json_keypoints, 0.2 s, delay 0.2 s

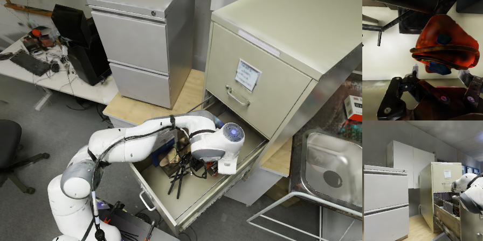R 510 -347 216, 9 0 -100, 90 -42 9, 79. Camera 98 -350 1105, 52 25 -81, 43 -90 -1
{"arm": {"points": [498.9, -346.6, 335.5, 465.0, -326.4, 211.8, 554.7, -367.9, 220.2]}}

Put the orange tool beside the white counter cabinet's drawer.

{"arm": {"points": [497.2, -346.4, 337.1, 463.7, -325.8, 213.4, 553.2, -367.6, 221.9]}}
